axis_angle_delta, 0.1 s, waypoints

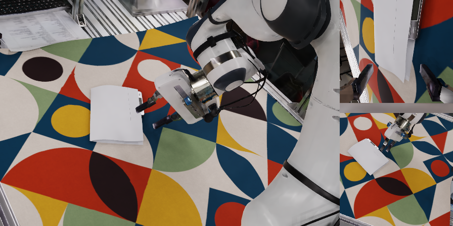R 490 -59 58, 25 68 -69, -25 -64 -73, 81. Camera -42 449 793, 49 -54 -69, -54 -80 24

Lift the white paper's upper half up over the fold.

position: 0.1 0.0 -1.5; rotation: -0.67 -0.36 0.64 0.3
